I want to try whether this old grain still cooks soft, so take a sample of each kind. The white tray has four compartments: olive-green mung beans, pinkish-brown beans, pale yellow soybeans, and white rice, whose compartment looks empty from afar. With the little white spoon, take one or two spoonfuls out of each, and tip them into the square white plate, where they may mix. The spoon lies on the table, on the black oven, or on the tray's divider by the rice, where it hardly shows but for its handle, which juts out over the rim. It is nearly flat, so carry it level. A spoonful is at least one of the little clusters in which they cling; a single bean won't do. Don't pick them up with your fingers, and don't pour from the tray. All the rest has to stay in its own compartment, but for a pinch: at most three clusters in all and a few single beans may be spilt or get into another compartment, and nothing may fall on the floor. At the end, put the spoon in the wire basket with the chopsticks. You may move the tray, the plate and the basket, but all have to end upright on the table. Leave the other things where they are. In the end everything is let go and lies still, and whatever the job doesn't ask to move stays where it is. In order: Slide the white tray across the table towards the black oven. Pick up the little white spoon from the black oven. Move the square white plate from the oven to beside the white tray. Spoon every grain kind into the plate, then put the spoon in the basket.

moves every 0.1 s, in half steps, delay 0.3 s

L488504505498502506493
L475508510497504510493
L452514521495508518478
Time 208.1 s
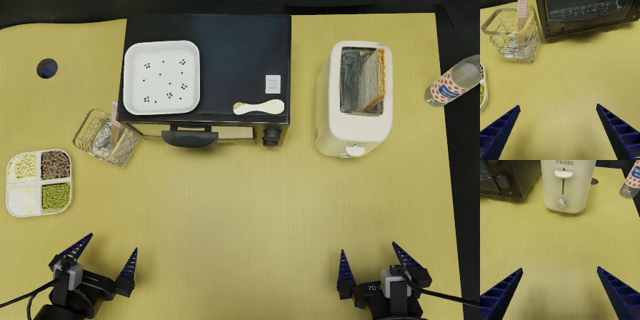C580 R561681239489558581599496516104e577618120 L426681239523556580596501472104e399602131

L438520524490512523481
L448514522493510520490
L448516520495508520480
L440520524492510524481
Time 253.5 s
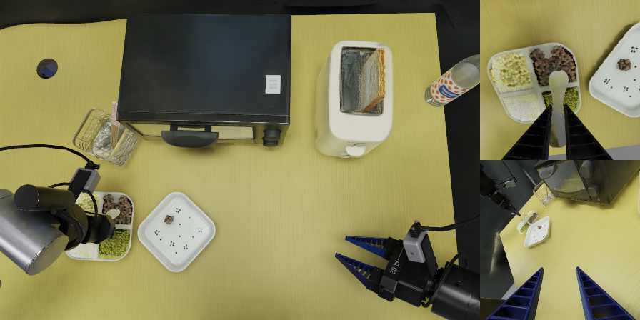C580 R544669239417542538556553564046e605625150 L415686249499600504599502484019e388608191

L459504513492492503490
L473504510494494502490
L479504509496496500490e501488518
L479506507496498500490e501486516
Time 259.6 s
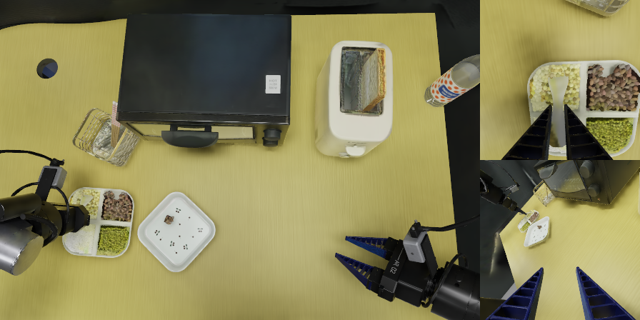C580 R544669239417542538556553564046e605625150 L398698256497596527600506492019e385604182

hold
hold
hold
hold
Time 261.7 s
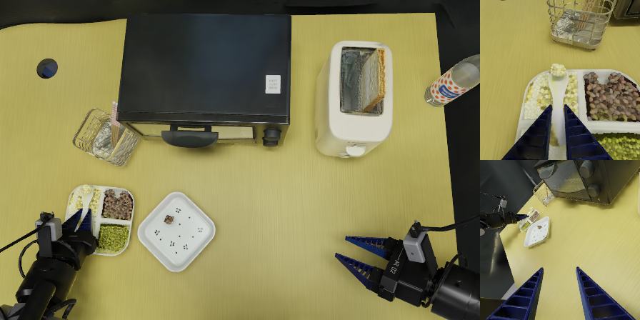C580 R544669239417542538556553564046e605625150 L399701256500555584600505496019e400619145

L500494498
hold
hold
L502500498
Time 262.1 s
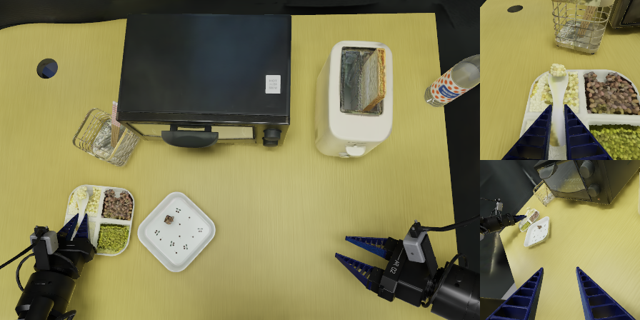C580 R544669239417542538556553564046e605625150 L398699254500552585600505497019e403620141

L508500497500502500490
L519500493500504500490
L527500490500506500490
L537500487500508500490
L543500485500508500490
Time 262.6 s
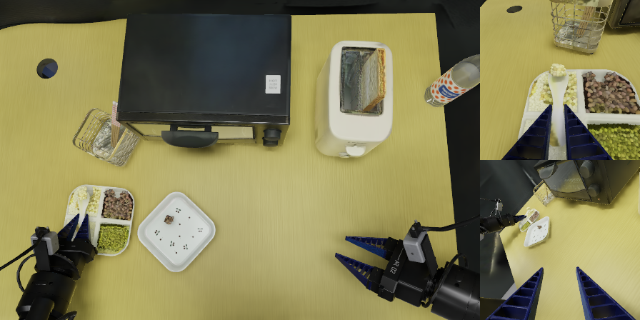C580 R544669239417542538556553564046e605625150 L399699253500552585600506496019e404620140

L551500482500510500490
L558500480498512500490
L560500478498512500490
L560500478500510500490
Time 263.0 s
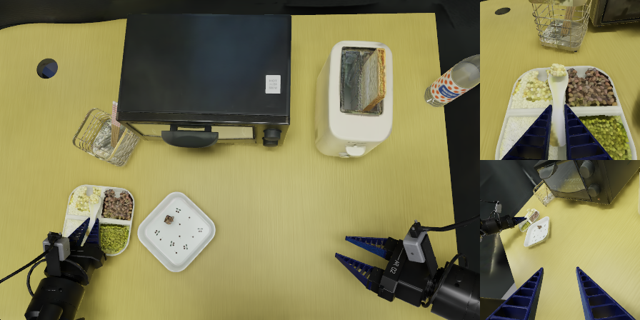C580 R544669239417542538556553564046e605625150 L407698251505552585599506491019e405620138

L560502478498510498490
L562500478498512498490
L560500480500512500490
L560500478500510500490
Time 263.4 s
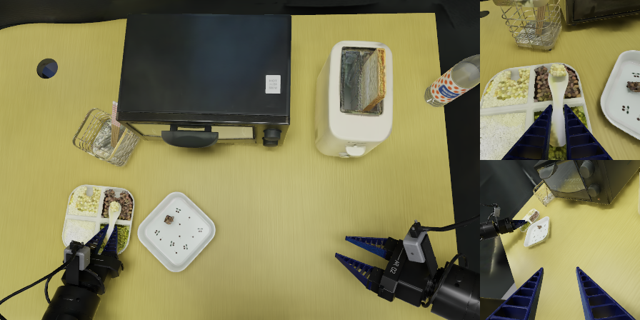C580 R544669239417542538556553564046e605625150 L420698246512553584598506482019e408619134

L560500480498510500490
L560500480498512500490
L553500482500510500490
L547500483498508498490
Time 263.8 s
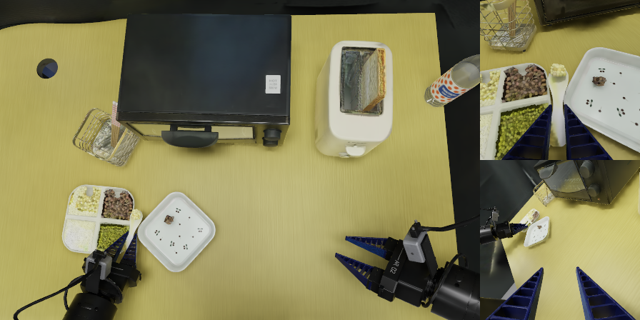C580 R544669239417542538556553564046e605625150 L433698242519553583596506474019e410619132

L539500487498508498490
L531500488500506500490
L517500493494504504490
L508500497488502503490
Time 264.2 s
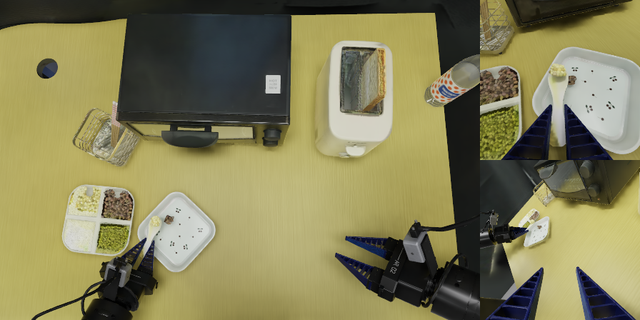C580 R544669239417542538556553564046e605625150 L442698239525553581594505467019e411619131

L506494500481500507490
L506494498473500510490
L510486505471502510490
L510486505469502512490
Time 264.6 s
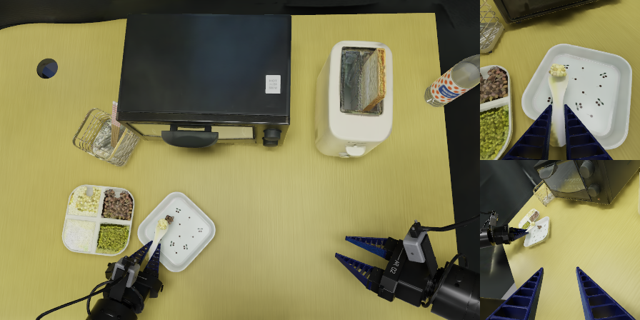C580 R544669239417542538556553564046e605625150 L444699237524560576594506466019e410619132

L512486507469502512490
L511486509471502512490
L507486513471502512490
L507486513469502512490e487532603
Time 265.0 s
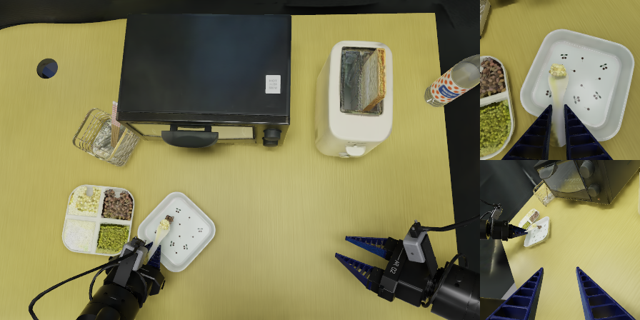C580 R544669239417542538556553564046e605625150 L445698236517580557593506464019e404622143

L505484516471502512490
L505486516471502512490
L503492514477500510490
L503494512483500509490
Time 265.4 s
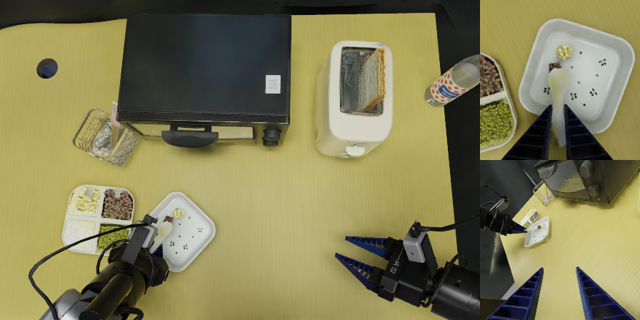C580 R544669239417542538556553564046e605625150 L446696237511591539593505462019e401627159

L502500504490500503490
L500500504e490490521
L494490500496496502490e484482525
L490480501492494503490
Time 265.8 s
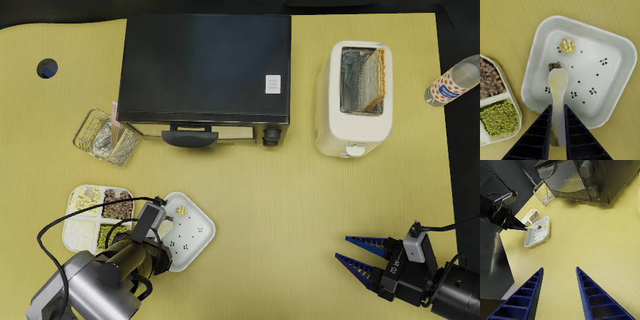C580 R544669239417542538556553564046e605625150 L447694239505597524592505461019e403631176

L470470500484488505490
L450464500477482506490
L434472503477482506490e464448550
L430484503477482506490e455438541
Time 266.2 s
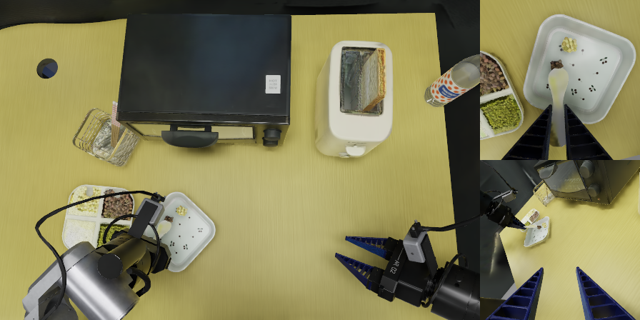C580 R544669239417542538556553564046e605625150 L445691238503598518593504464019e401628181

L438492502483486507490
L446496498486486505490
L446496498484488505490e479458521
L450496500486488505490e476450524
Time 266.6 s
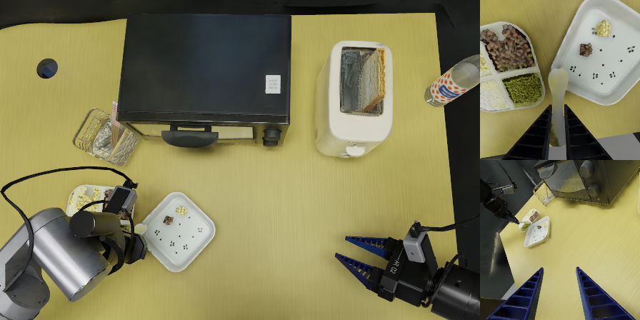C580 R544669239417542538556553564046e605625150 L433687238498600502597503475019e396620190

L464498501492492503490
L474504500494494502490
L476506500494494502490
L478506500494494502490e487464515
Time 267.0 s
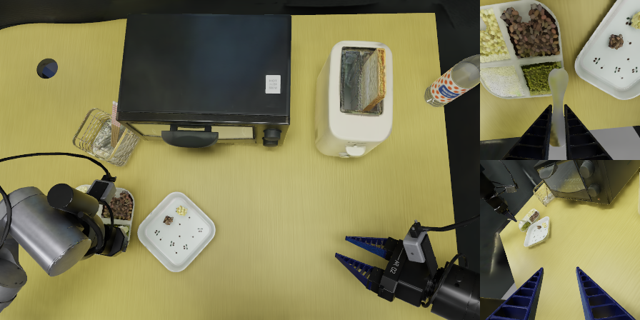C580 R544669239417542538556553564046e605625150 L422686237495599491598503483019e392613193

L480504499496496502490e483456517
L480502501496498504490
L488504499
L492502499
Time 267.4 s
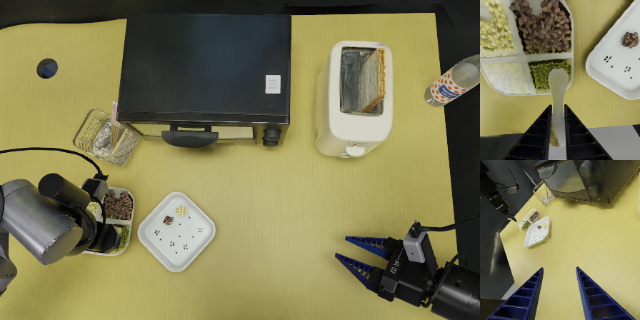C580 R544669239417542538556553564046e605625150 L419687237495599487599503486019e390610195

L494504500498498500490e493476510
L492506499e493472512
L486504501498498502490
L492504499
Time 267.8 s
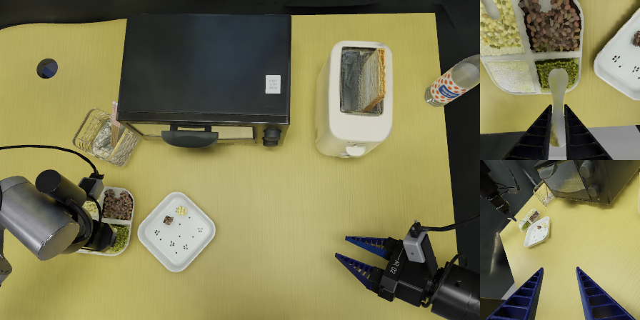C580 R544669239417542538556553564046e605625150 L417688237495599485599503487019e389607196

L496502500
hold
hold
hold
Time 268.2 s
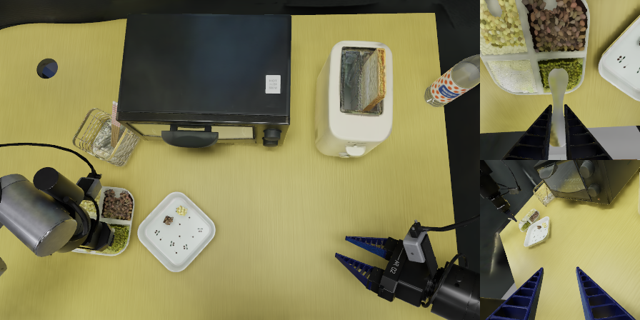C580 R544669239417542538556553564046e605625150 L415688237494599484599504487019e389604197

L492502495
L487502491
L489510491
L496516496
L500512498
L500512498e498492504
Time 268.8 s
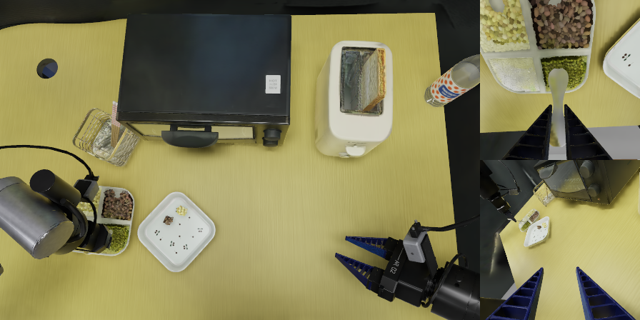C580 R544669239417542538556553564046e605625150 L414689236494599484599504488019e388603196

L500514498e498492504
L496510498
L498506500
L498508500
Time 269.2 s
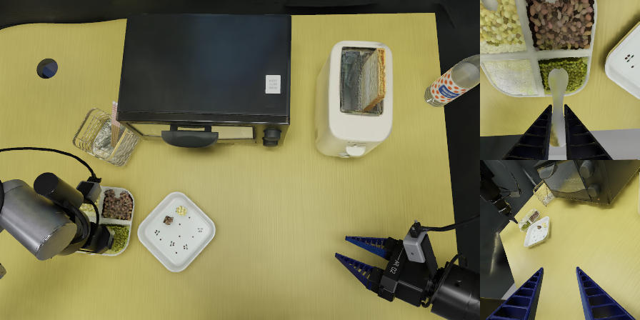C580 R544669239417542538556553564046e605625150 L414692235494599484599504487019e388603196

L500510500
L500510498
L500510498
L500508496
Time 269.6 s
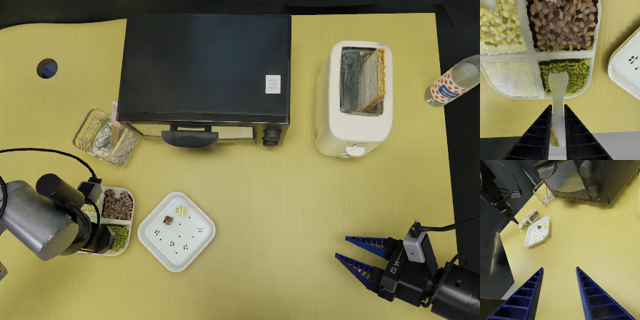C580 R544669239417542538556553564046e605625150 L414693235494599484599504487019e388604196

L498504496
hold
hold
hold
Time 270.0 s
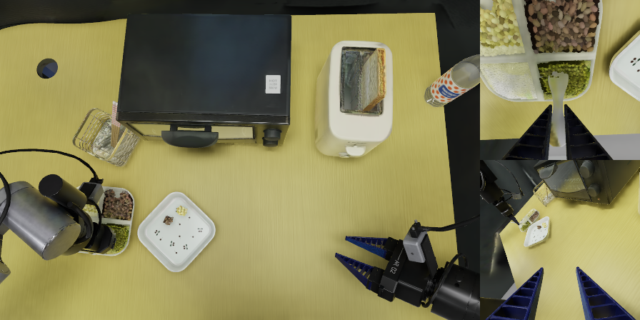C580 R544669239417542538556553564046e605625150 L414694235494599485599504487019e388604196

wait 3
L498504498512500501490
L498506498522500500490
L500508496524500498490
L502508496524500498490
L500508494526500498490
L501508492526500498490
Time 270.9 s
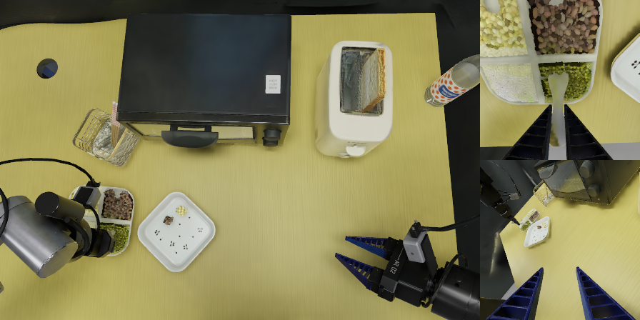C580 R544669239417542538556553564046e605625150 L413696235495600497599505488019e385601190

L501506490518502497490
L501506492516502497490
L498506496520500499490
L501506492512500499490
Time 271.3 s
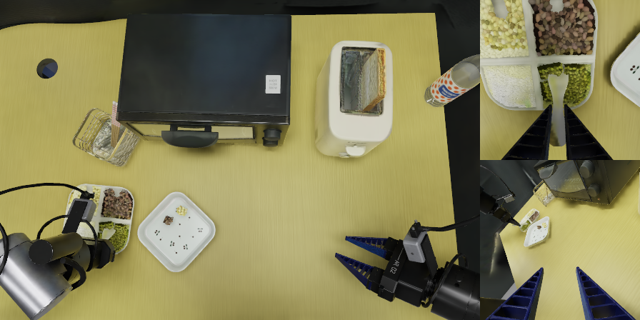C580 R544669239417542538556553564046e605625150 L413697235496599515599505489019e382596181

L501506492512500499490
L500504500518498497490
L501504492508500499490
L500502494
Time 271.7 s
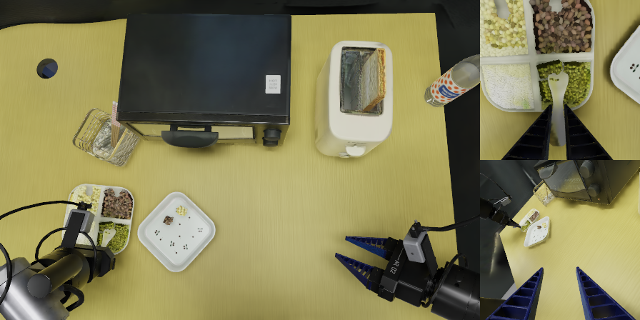C580 R544669239417542538556553564046e605625150 L413698234497597526599506489019e381594176

hold
hold
hold
hold
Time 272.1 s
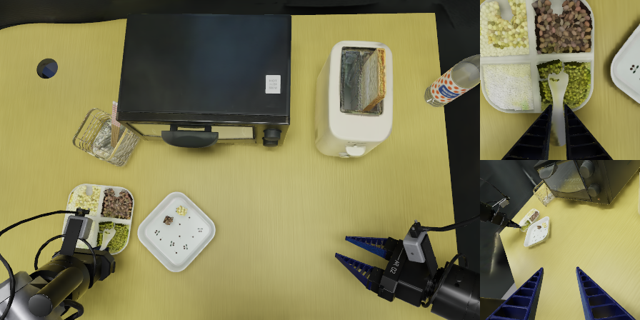C580 R544669239417542538556553564046e605625150 L413699234497595531599506490019e381593174

L498496502490500501490
L494494502480498501490
L489496507490498501490
L487500507502500502490
L494504502508500501490
L496506502510498501490
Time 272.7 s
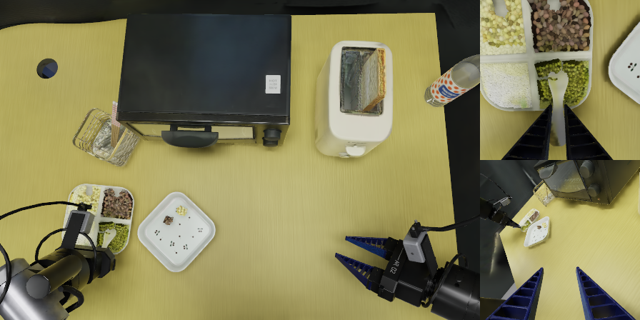C580 R544669239417542538556553564046e605625150 L413698234498597524599505490019e381594176

hold
hold
hold
hold
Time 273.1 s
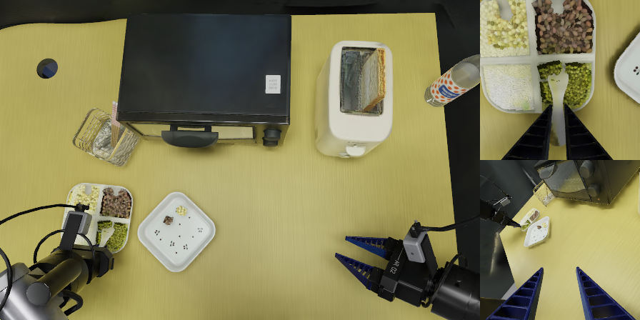C580 R544669239417542538556553564047e605625150 L412699235497596528599506490019e381593175

L500504502510500497490
L500508504522500498490
L498512496526500498490
L501514492528500496490
